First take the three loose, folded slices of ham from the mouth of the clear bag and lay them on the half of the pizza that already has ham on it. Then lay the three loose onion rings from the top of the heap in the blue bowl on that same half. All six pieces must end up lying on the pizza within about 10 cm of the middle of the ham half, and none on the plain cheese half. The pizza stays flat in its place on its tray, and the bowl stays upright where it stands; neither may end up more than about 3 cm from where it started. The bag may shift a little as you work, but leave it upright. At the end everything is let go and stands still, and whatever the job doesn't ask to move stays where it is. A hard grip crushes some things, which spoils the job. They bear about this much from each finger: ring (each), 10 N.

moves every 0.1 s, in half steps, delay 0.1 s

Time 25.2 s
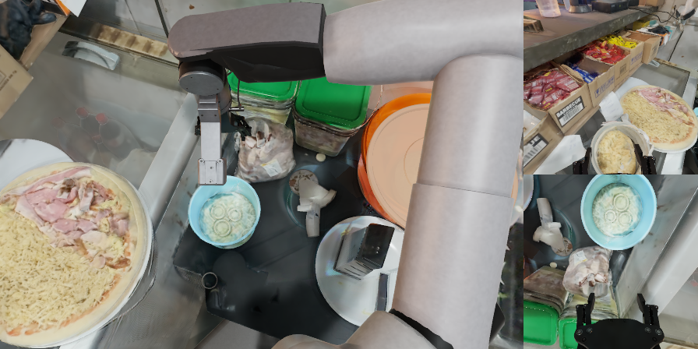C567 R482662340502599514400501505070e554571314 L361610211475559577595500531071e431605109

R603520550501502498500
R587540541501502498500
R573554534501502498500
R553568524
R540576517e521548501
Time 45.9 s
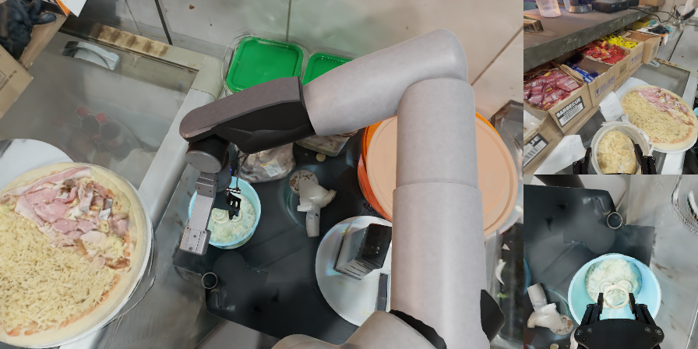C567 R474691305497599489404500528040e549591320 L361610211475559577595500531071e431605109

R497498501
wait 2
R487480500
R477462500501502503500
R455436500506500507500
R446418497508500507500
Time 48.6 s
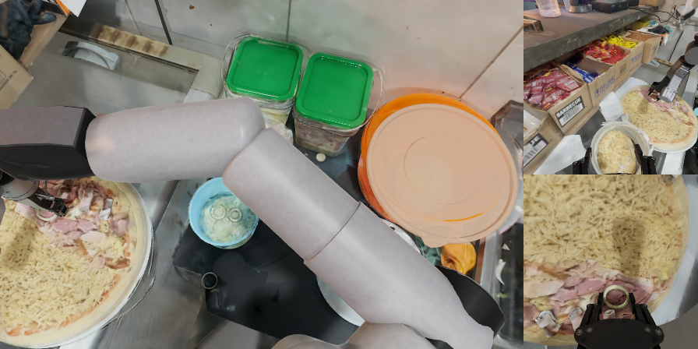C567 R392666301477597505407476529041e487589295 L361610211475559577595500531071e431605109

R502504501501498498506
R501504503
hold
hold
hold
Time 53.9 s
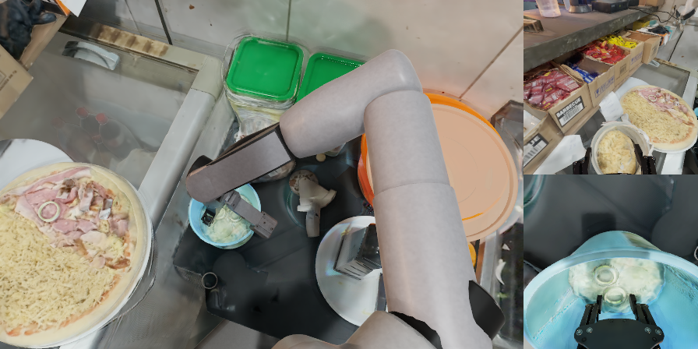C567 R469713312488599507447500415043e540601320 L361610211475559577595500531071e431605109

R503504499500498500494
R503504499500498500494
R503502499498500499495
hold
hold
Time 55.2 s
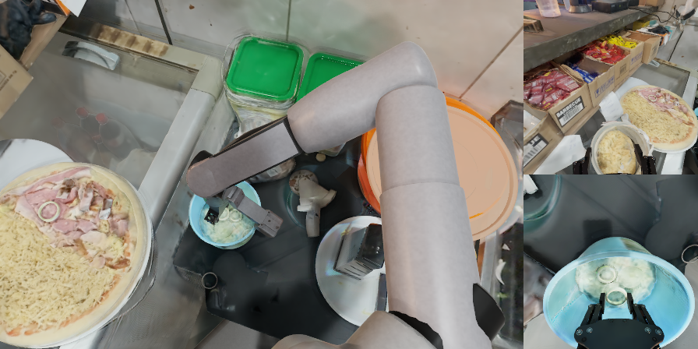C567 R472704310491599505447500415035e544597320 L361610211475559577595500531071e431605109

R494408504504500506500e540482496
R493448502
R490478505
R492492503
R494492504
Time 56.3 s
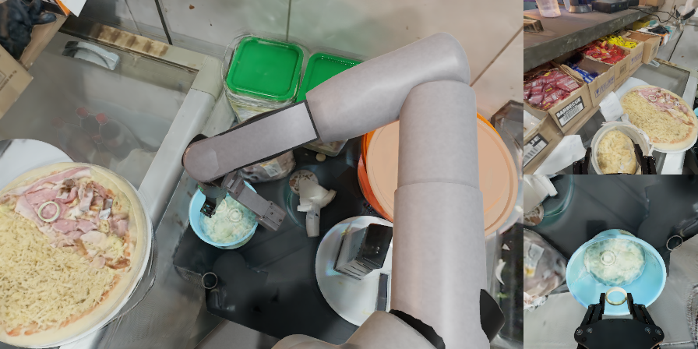C567 R472690310489599507448500415035e550592319 L361610211475559577595500531071e431605109

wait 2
R488482498498510499500
R479462494497518501500
R455434494496526505500
R444416490494536504500
R423410490495544507500
R409412485495548507500
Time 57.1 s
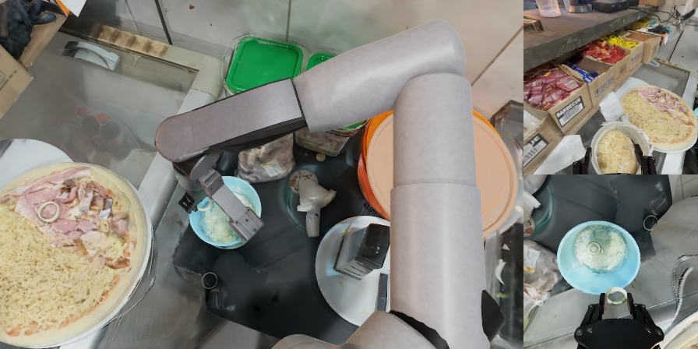C567 R463676308489599504427495432035e544587319 L361610211475559577595500531071e431605109

R398428481495548507500
R386442478495546507500
R384460473493546506500
R380472472493544506500e391478465
R382482468492544503500e390482456
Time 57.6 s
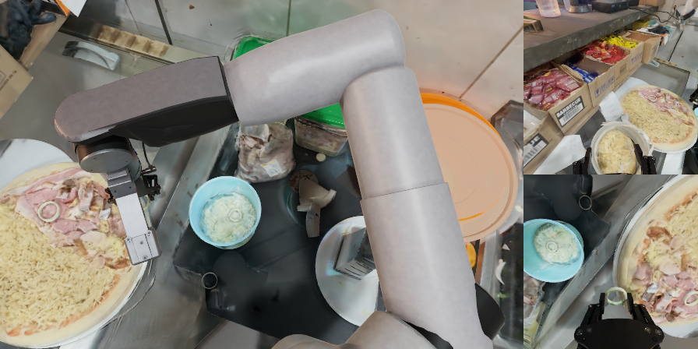C567 R436660302485599504405487472035e523581315 L361610211475559577595500531071e431605109

R381480476497544503500
R400498477497536503500
R417516475495528502500
R439534481496514500500
R451544483e451518466
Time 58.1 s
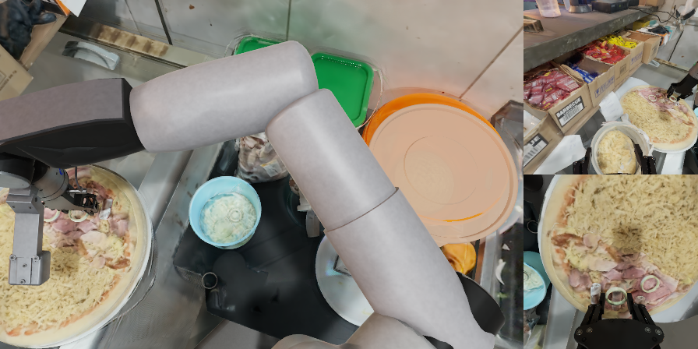C567 R411659297483599505402483506035e501581305 L361610211475559577595500531071e431605109

R466546487e463514473
R476542495
R489526496
R497514497
R500506500500500500509
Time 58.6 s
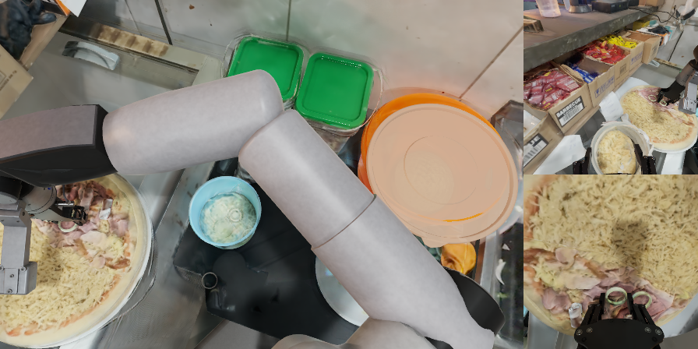C567 R404666295483599504402483506035e493585300 L361610211475559577595500531071e431605109

R500506500500500500510
R503504499500498500507
R503504499
hold
hold
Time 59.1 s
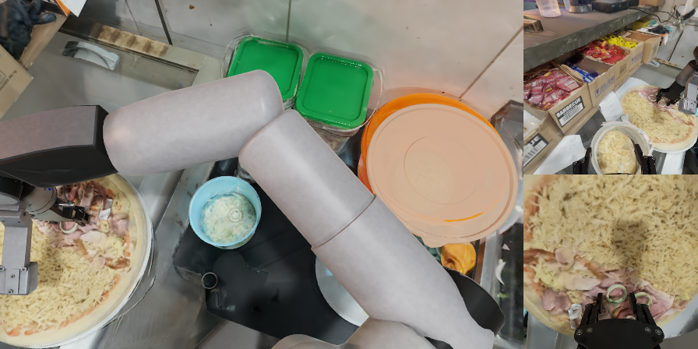C567 R404667295483598504402483506044e494584300 L361610211475559577595500531071e431605109

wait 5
R504480500
R507460498
R528444504501504498500
R549442506501508498500
R580468515502510494500
R604496520501512492500e573458534
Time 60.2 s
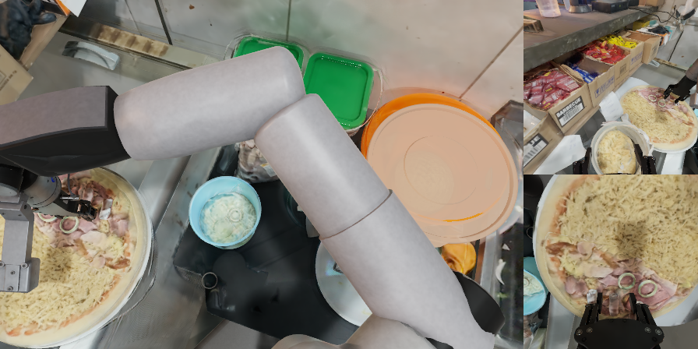C567 R412659295486599505401486509044e500579304 L361610211475559577595500531071e431605109

R619510524500516489500e579462534
R621508531502516488500
R618516527502516488500
R617524525502516490500
R606532521501514492500
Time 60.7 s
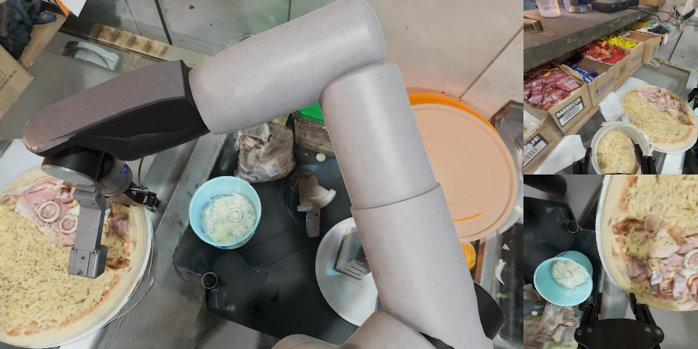C567 R442663301497600507403496523044e519572312 L361610211475559577595500531071e431605109

R595536519501512492500
R582542514500506496500e552498509
R572546514e552500509
R569552515
R564556511
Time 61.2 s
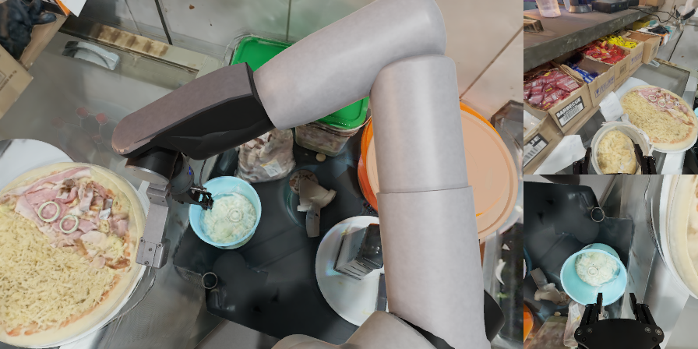C567 R464674306501600507404499529044e534574316 L361610211475559577595500531071e431605109

R562562506
R558564505
R548552503e536544512
R535538503e533544510
R516520497
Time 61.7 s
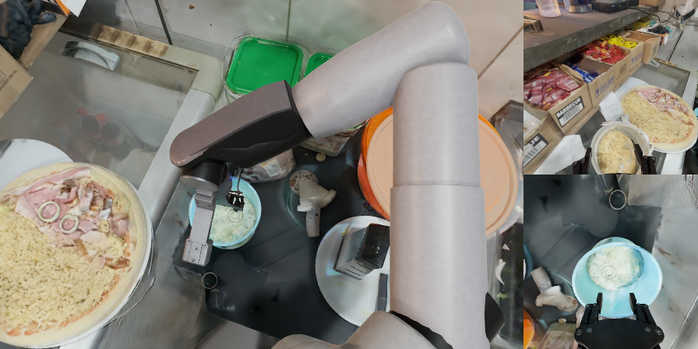C567 R478688309502600508404499528044e544580318 L361610211475559577595500531071e431605109

R503504497
R496496499
R498498499
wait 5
R500500500501508498500
R500500500503516499500
R498504499505528498500
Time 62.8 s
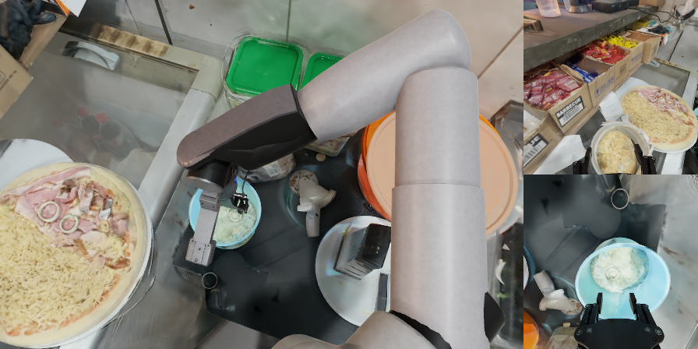C567 R479690308503600508406500533044e546584319 L361610211475559577595500531071e431605109

R498506499505538498500
R499534502503524499500e491540507
R500560504502512501500e491552507
R508582501499508497500
R509588504
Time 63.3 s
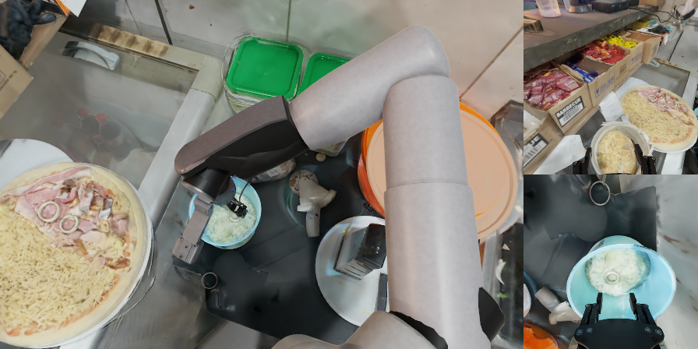C567 R479698310505599510415499553044e543591320 L361610211475559577595500531071e431605109

R507572503
R510554502
R506538502e500530500
R504532501e503526499
R503518497497500501495
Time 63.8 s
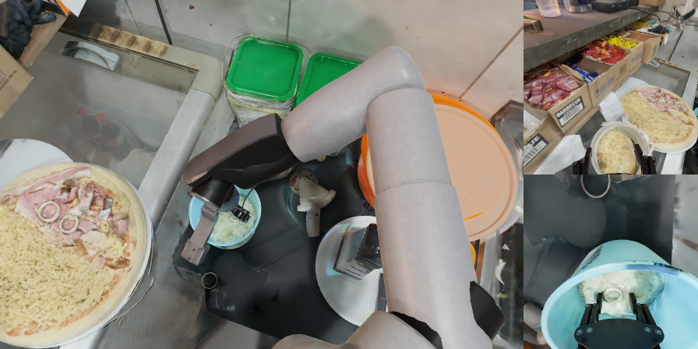C567 R480712311506599510415500553044e540599320 L361610211475559577595500531071e431605109

R501506498499498502495
R500502500500500500494
R501502498500500500494
R501502498500500500494
R501502498500500500494
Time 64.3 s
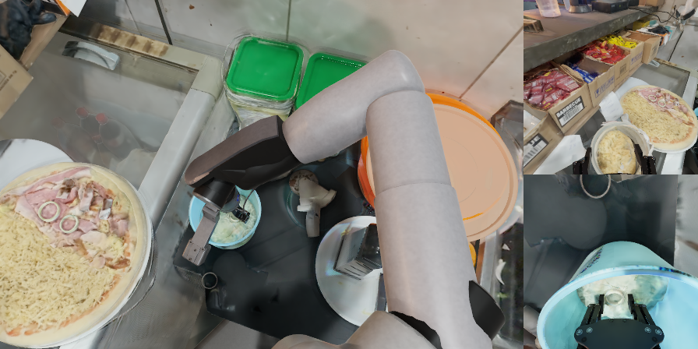C567 R480713311506599510415500553036e541601320 L361610211475559577595500531071e431605109

R500502500500500500494
hold
hold
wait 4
R499478497
R498456495
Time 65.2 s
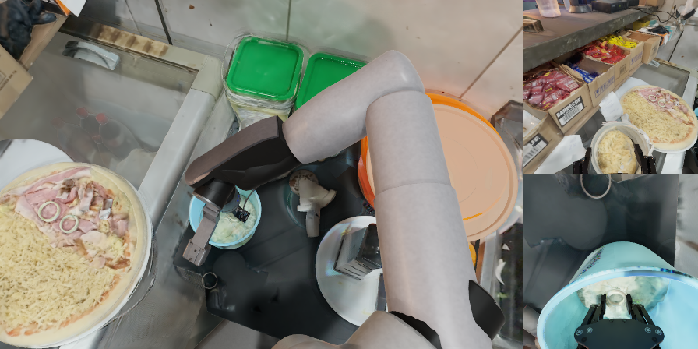C567 R481713310506599510415500553031e541600320 L361610211475559577595500531071e431605109

R493424495
R491404496
R485402499
R487412500
R491448501e513484499
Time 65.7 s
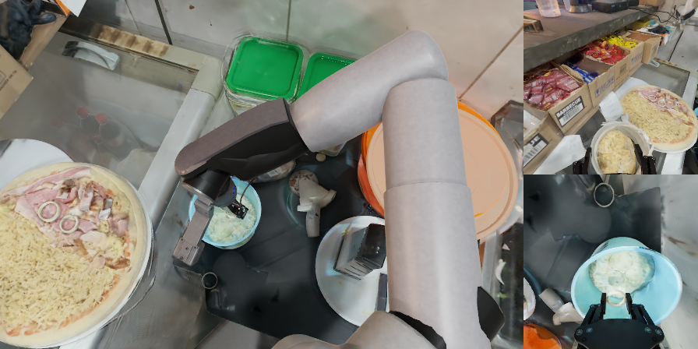C567 R480694308507599509415501553031e544592320 L361610211475559577595500531071e431605109

R495480502
hold
hold
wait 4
R482480496
R467462492499500502500
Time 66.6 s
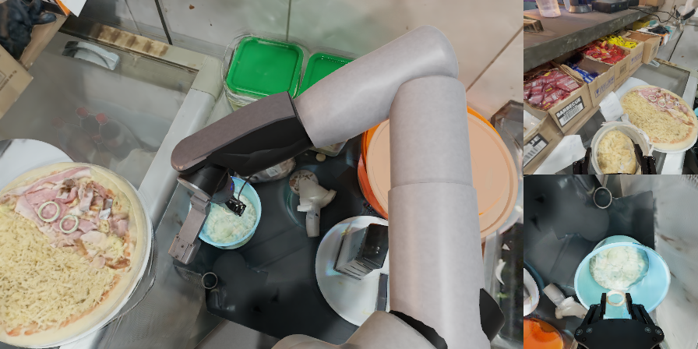C567 R479689308506599509415500553031e545589320 L361610211475559577595500531071e431605109

R438434487499498508500
R423418482498498510500
R403412478498498510500
R396414476498500510500
R385424471498500510500e420458480
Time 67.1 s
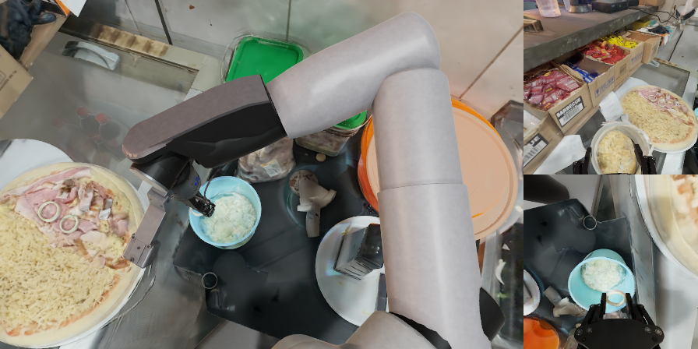C567 R462672302501600506415497553031e535583318 L361610211475559577595500531071e431605109

R380436467498498510500e412460473
R373450469500498511500
R372460466498498512500
R387484466496498509500
R403502468497498507500
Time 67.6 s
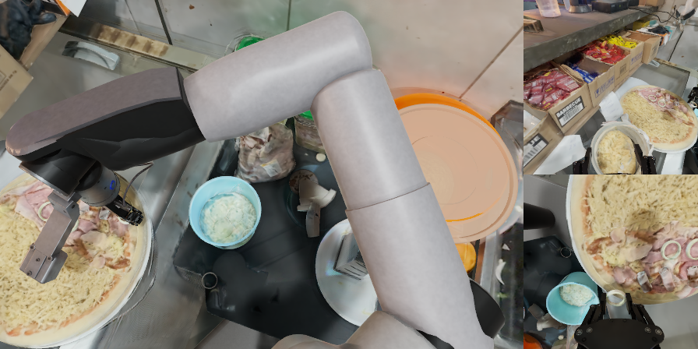C567 R432659295492600504416491553031e514578312 L361610211475559577595500531071e431605109

R426524474
R444538479e442514467
R461544485e455514472
R471544493
R484528496
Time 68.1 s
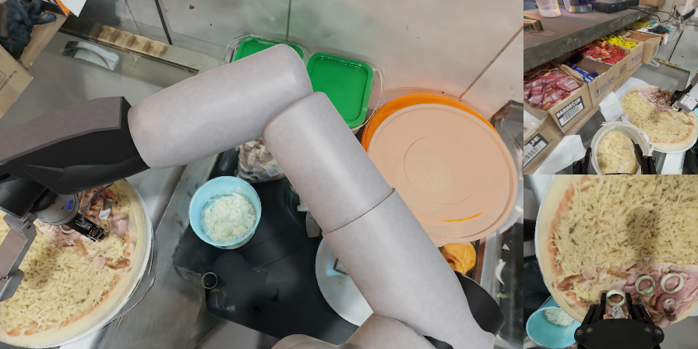C567 R416665289489599503416489553031e500582305 L361610211475559577595500531071e431605109

R497512497
R499502502500500500510
R499502502500500500510
R499502502500500500507
hold
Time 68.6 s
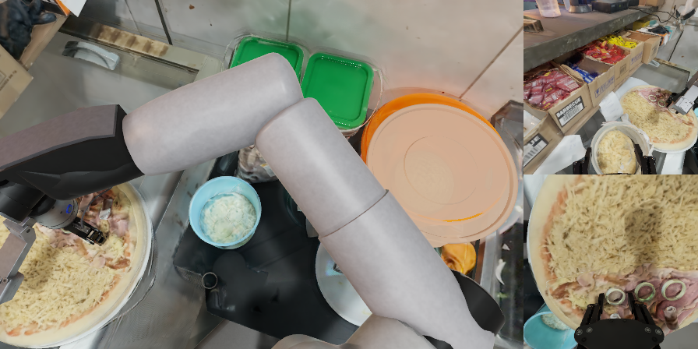C567 R415667289489599502416489553039e498583304 L361610211475559577595500531071e431605109

hold
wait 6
R503478499
R504456500
R509434499502500505500
R514424497505500510500
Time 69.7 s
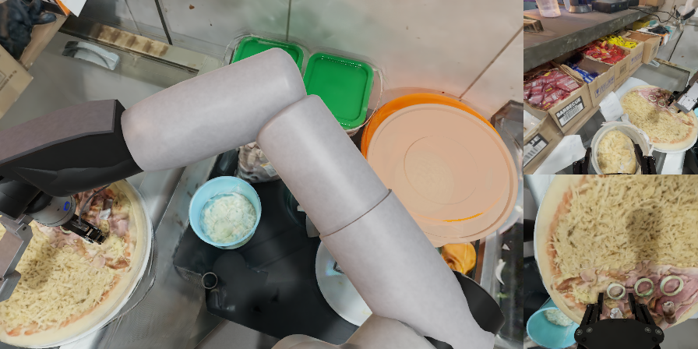C567 R416663289489599503416490552040e500581304 L361610211475559577595500531071e431605109

R521422495506500519500
R527424495507500526500
R526442495507500522500
R519456494505500515500e544478513
R510476495502500507500e522484504
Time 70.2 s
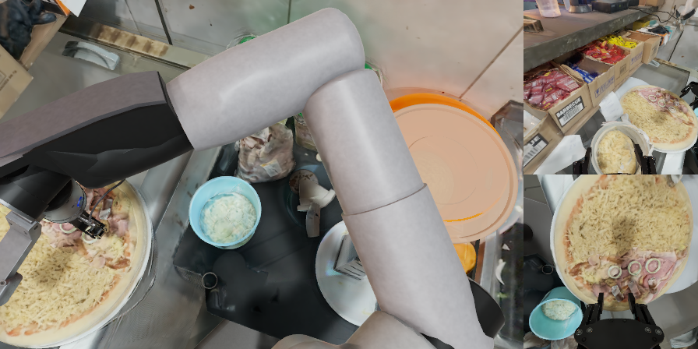C567 R421647288474596508419474552040e513574310 L361610211475559577595500531071e431605109

R504488501
hold
hold
hold
hold
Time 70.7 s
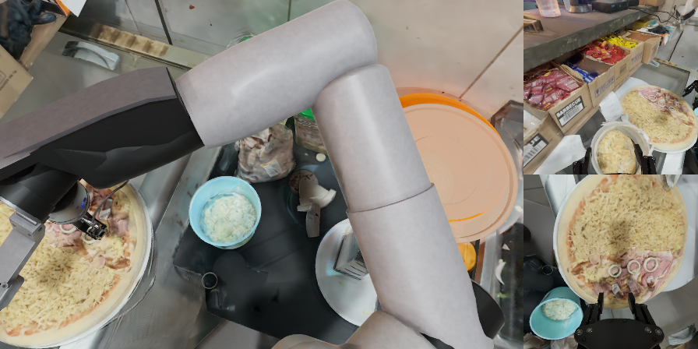C567 R422646288472596508419472552040e515573310 L361610211475559577595500531071e431605109

hold
hold
hold
hold
hold
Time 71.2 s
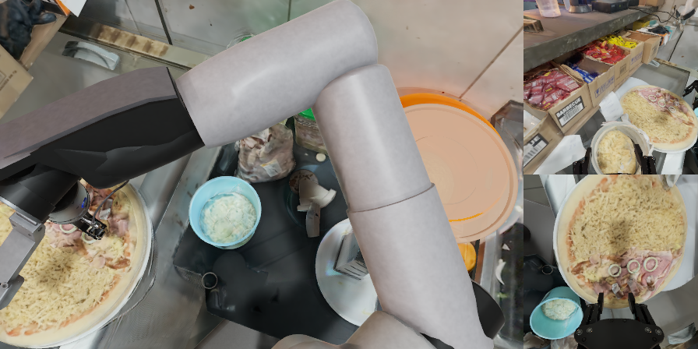C567 R422645288472596509419472552040e515572310 L361610211475559577595500531071e431605109

hold
hold
hold
hold
hold
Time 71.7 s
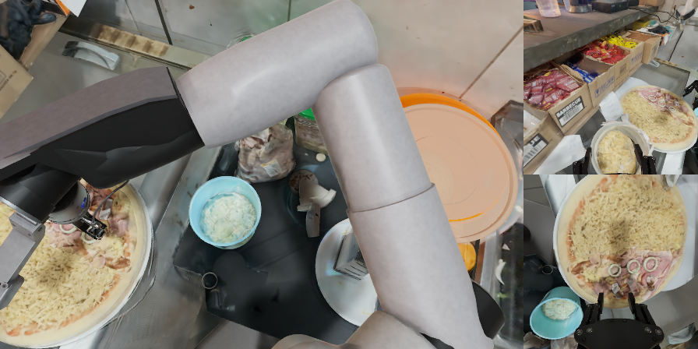C567 R422645288472596509419472552040e515572310 L361610211475559577595500531071e431605109

done
